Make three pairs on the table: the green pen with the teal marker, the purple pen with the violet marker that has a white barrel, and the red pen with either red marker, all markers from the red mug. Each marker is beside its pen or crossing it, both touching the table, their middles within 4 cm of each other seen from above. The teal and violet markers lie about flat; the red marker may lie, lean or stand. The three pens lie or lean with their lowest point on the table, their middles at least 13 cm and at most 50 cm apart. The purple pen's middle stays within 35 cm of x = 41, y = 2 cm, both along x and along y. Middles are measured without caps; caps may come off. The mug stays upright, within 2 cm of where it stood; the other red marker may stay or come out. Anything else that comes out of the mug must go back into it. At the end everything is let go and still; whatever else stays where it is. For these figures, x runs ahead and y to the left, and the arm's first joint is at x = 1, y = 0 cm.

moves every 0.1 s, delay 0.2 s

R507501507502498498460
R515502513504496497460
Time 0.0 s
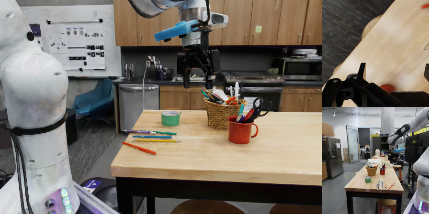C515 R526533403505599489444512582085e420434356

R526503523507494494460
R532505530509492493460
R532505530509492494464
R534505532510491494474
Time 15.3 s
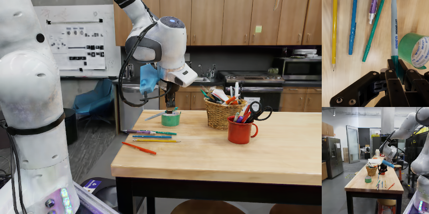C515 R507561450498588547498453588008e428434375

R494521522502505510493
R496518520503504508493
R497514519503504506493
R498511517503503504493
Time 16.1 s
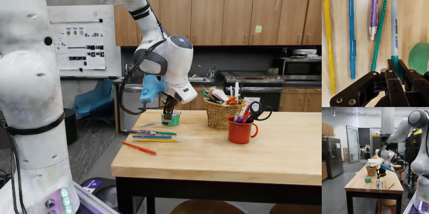C515 R504573453487587547511454588008e441435381

R501506513503501501493
R501505512503501500493
R502502512503501499519
R502501512503500499519
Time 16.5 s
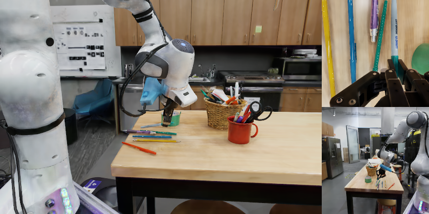C515 R504575454485587547513454588008e443436382

R502500511503500498519
R502499511503500498509
R502499511503500498500
R502499511503500498500
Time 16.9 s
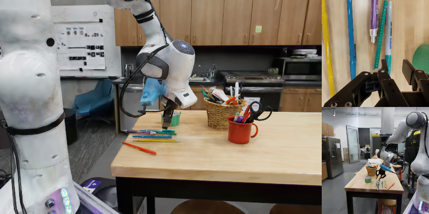C515 R504576454484587547514454588027e444436382

R502500509
R502501506
R502501502
hold
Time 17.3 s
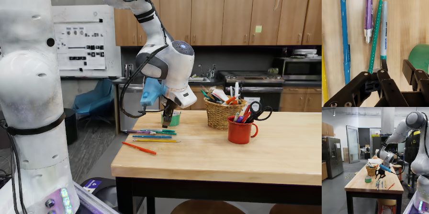C515 R504575456485586550513452587027e445436383

hold
hold
hold
hold
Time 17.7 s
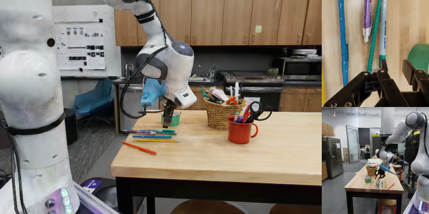C515 R504576457486586550513452587027e445436383

hold
R501485497500500499500
R502469496500500497500
R516455486500501493500
R526445475500501489500
R532453468500501489500
R531465463499501490500
R530479461498501491500
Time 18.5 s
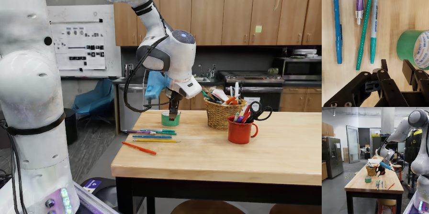C515 R512566455495586551509449586027e440435380

R520489468498499494500
R522493469498499493500
R526493469498499492500
R532490467498499490500
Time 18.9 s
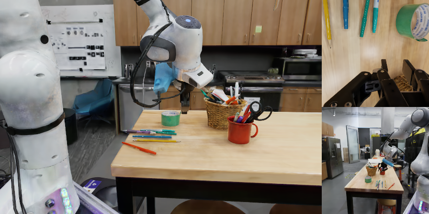C515 R523558446505585552506448585027e435434376

R527490473498499492500
R529489474498499492500
R532488474499499491500
R537487472499499489500
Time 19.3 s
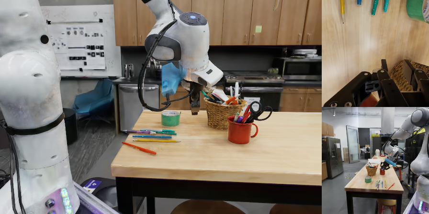C515 R532556439512585552502448585027e436434375

R530490476499499492500
R532491477499500492500
R535491477500500491500
R540491475500500490500
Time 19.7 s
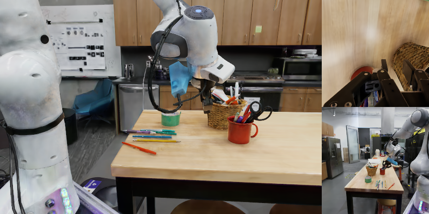C515 R540553432519584551498449586027e436434374

R533494480500500492500
R536496480500500492500
R537497482500500491500
R538498482500500490500
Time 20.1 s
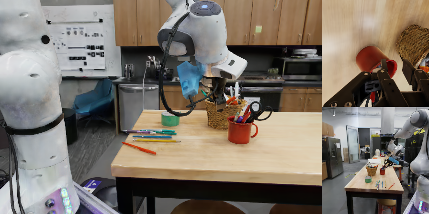C515 R550550426527582551493449586027e439434373

R535498483500500491500
R527500487500500494500
R523503492500500495500
R521505496500500495500
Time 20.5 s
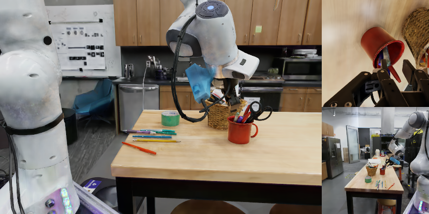C515 R560549420536578551489449585027e443435374

R519506498499500495500
R517507498499500495500
R516506499499500496500
R514505500500500496500
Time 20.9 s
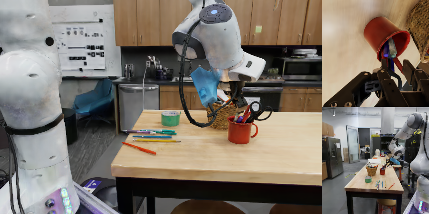C515 R564550420539577551487450585027e447435375

R514505500500500496500
R514505500500500496500
R511504500499500497500
R508502500
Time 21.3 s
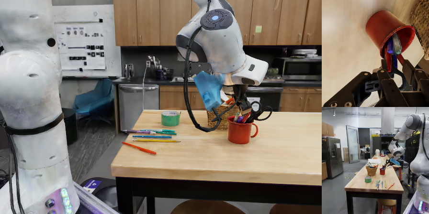C515 R568551419542575551486450585027e450436376

R506501500
R504500500
R503499500
R503500500
